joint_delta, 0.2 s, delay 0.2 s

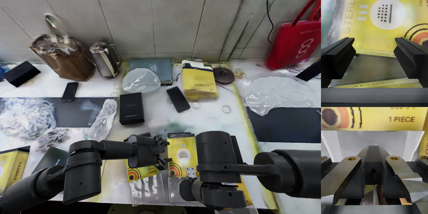R joints -18 77 -1 -102 72 89 86, 259 -188 71, -2 -1 -100, 7 -100 1, 0. L joints -111 -109 155 -85 -15 76 11, 379 -112 79, 14 -55 -82, -98 -17 -5, 54. Camera 288 -99 635, 49 4 -87, 4 -100 -3

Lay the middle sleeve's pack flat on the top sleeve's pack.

R507494522532552514460500 L470492498518479529514501
